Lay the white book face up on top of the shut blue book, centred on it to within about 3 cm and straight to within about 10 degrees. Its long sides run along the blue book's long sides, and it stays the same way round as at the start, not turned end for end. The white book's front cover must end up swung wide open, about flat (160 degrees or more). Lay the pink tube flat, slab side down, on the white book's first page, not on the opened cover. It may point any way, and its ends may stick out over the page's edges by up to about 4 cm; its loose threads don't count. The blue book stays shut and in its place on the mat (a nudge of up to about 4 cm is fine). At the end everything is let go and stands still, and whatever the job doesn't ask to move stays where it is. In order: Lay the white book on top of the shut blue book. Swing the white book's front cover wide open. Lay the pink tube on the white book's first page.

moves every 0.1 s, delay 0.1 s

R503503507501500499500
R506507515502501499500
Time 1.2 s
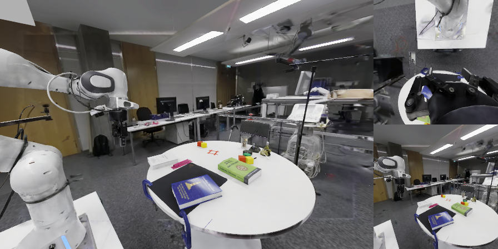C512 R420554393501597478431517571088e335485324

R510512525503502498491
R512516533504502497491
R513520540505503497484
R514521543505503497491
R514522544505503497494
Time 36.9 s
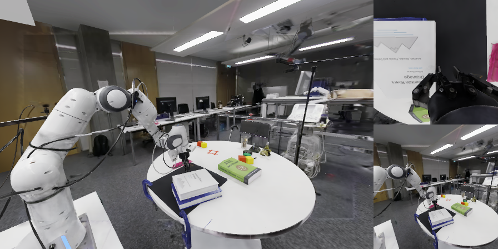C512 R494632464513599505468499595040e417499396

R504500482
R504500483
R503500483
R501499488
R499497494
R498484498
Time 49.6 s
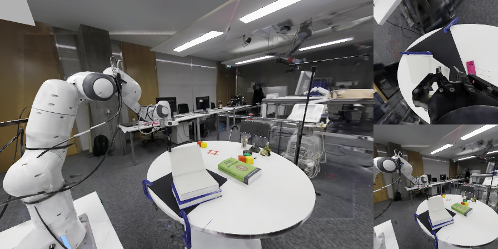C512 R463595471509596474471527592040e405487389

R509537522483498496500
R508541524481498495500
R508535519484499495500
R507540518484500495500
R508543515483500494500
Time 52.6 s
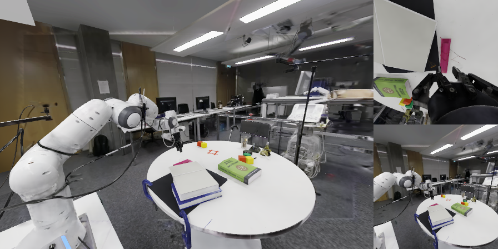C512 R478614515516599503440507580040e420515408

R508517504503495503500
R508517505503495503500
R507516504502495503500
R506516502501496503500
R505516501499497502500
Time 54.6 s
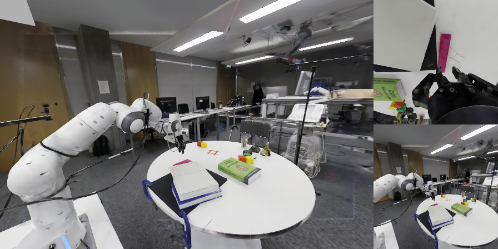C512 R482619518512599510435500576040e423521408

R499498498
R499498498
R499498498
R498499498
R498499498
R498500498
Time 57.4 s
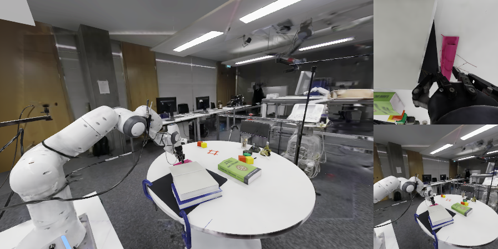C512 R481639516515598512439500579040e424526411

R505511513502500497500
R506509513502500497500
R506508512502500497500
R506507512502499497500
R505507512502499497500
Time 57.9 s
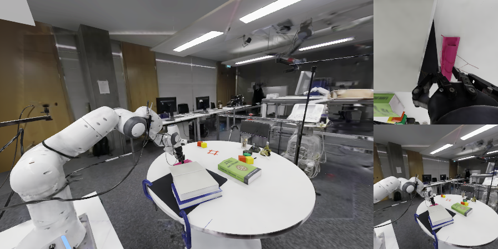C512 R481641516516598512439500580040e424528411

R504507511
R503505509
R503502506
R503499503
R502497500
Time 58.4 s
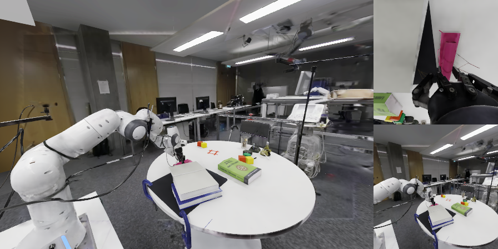C512 R481643519518597513439500579040e424531412

R500497499
R499498498
R498499497
R498499497
R498499497
R498499497
R498499497
R498499497
R498499497499500501460
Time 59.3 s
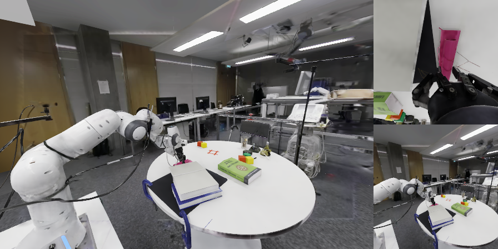C512 R482643519518597514439500579040e424532413

R498499497499500501460
R498499497499500501463
R498499497499500501472
R498499498499500501481
R498499498499500501483
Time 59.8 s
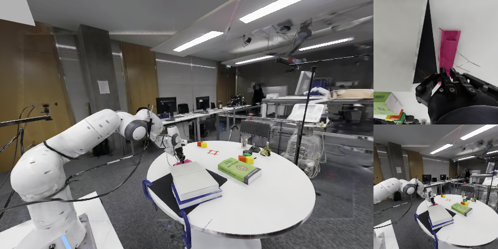C512 R482643519518597514439500579018e424531413

R499499498500500501482
R499499499500500501482
hold
hold
hold
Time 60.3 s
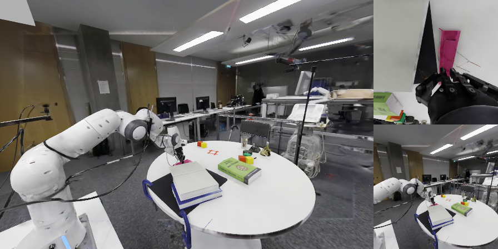C512 R482643519518598513439501579018e424531412

hold
R500486501
R500473501
R500457500
R500446499
R500438496
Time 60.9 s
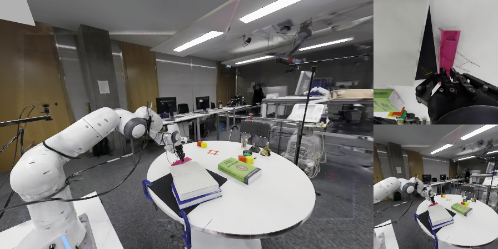C512 R482636519517598513440500580018e423527411

R500435493
R503450479
R506466465
R509481456
R510492450
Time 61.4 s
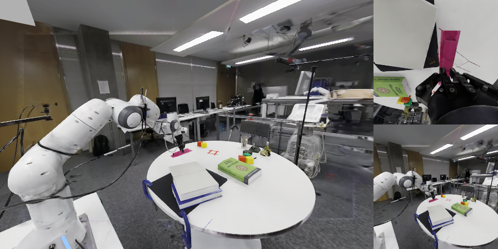C512 R484615515517598513440500580018e422514405

R510496451
R510498452
R506498465
R506496466503499499490
R506495466503499499490
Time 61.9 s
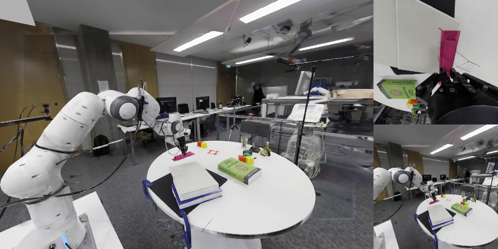C512 R489615496517598511440501580018e422504395

R508495462503499499490
R508494470503499498490
R509494469503499498490
R509493468503499498490
R511494463503499499490
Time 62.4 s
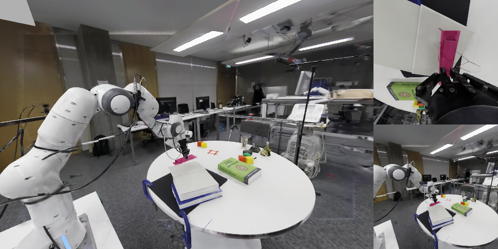C512 R492615482517598511440502580018e422498388

R510493472503499499490
R511493470503499498490
R511493469503499498490
R512493465503499498490
R511492474503499498490
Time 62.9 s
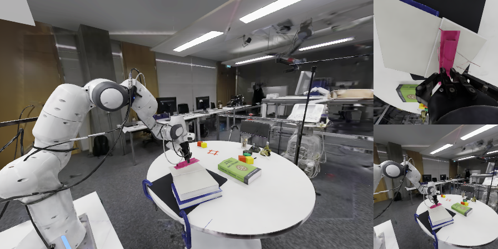C512 R495615467516598510440502580018e421493381

R512492472503499498490
R512491471504498498490
R514492466504498498490
R513492474503499498490
R514492472503499497490
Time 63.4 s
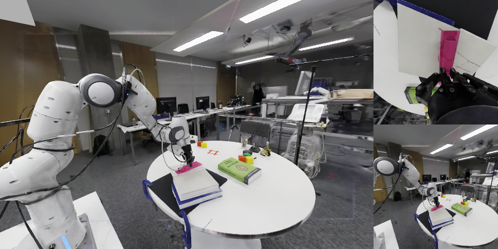C512 R499615452515598511440501580018e419489374

R514491472503499497490
R514491472503499497490
R516495468503499497490
R517499467503499497490
R514508477504499497490
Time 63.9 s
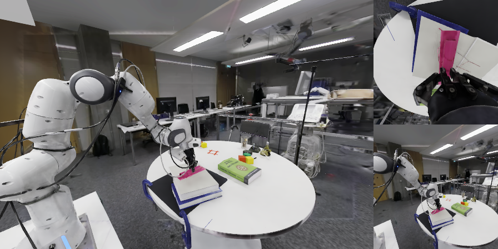C512 R502615438515598510440501580018e418487369

R512516488504499497490
R510518500503499497490
R510519507503499497490
R512515511503498497490
R514511512502498496490
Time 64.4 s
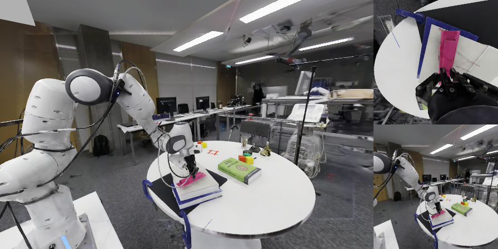C512 R502620430514598511440500580018e419487366

R515506512502498496490
R515502512502498496490
R516500512502499496527
R516500511502499496527
R516500511502499496526
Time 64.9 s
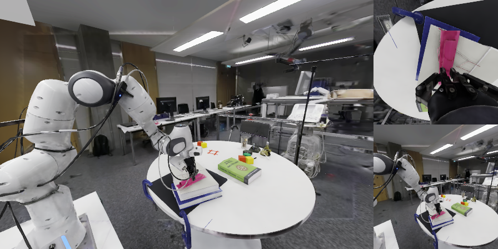C512 R502622430514598512440499580022e421489366

R514501510501499496518
R511502508501499498510
R506502505
R503502502
hold
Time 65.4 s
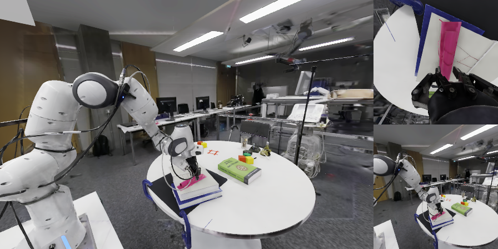C512 R506623433517598514438500579044e422490367

hold
R499498499
R498498499
R498498499
R498498499
R498486499500500500513
R498473498500500500513
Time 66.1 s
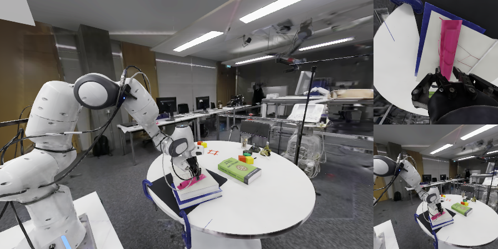C512 R506623433517598514439500579046e422490367

R494454496500500500523
R488439493499500501514
R482432488498500501523
R477432485498499502516
R474439484498499502515
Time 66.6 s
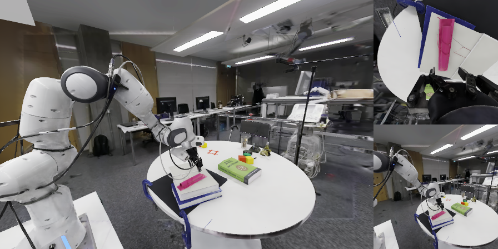C512 R507607434519597515440500580077e415485365

R473448483498498502507
R477467485498498502507
R481483488499498502500
R485495491499498502500
R488501493500498503500
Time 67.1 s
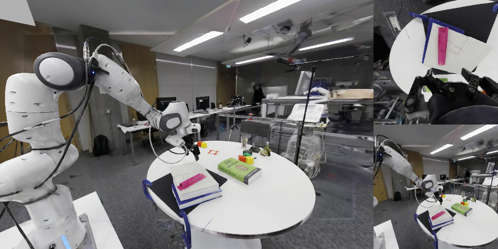C512 R503591432520597513441501580088e402477364

R490502494500498503500
R491501495500498503500
R493499496
R495498497
R496497499
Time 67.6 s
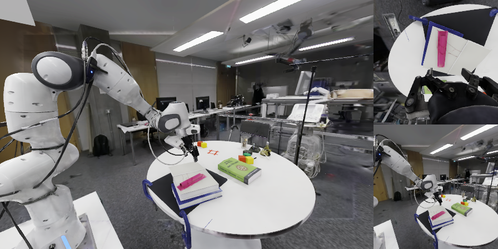C512 R501592430518597514439500580088e401477364

R498498499
hold
hold
hold
hold
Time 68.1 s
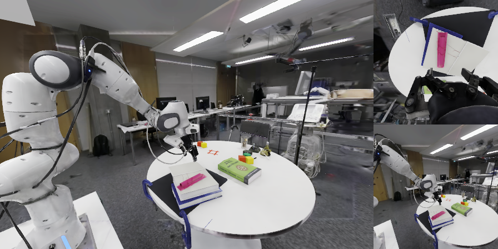C512 R500591430517598513439500579088e400476364

hold
hold
hold
hold
hold
